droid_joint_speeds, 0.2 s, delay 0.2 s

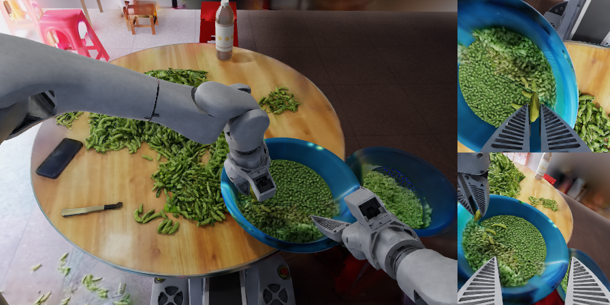R joints -139 -62 65 -168 114 -64 -56, 363 -259 231, 76 2 -65, 34 -86 37, 119. L joints -29 20 117 -111 -16 16 -55, 457 -71 158, 18 -14 -97, -36 91 -20, 17. Camera 37 20 825, 63 -4 -77, -3 -100 3

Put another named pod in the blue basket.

[0.00, 0.00, 0.00, 0.00, 0.00, 0.00, 0.00, 0.01, 0.31, -0.25, -0.04, 0.37, 0.17, 0.03, 0.04, 0.87]
